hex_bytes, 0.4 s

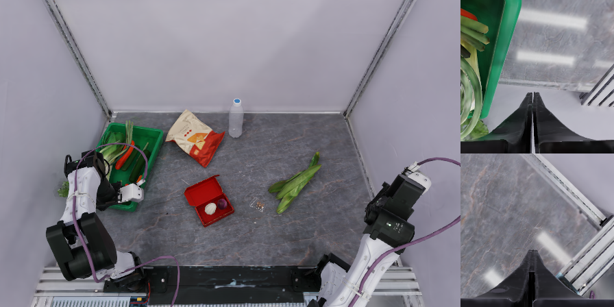R 441 717 309, 53 64 55, 72 0 -69, 0. L -410 868 366, 0 100 -2, 22 -2 -98, 0. Camera 981, 1 83 56, 100 -2 0

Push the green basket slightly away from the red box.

800800800800800800FFF7E97549928B97ED7FCFFF
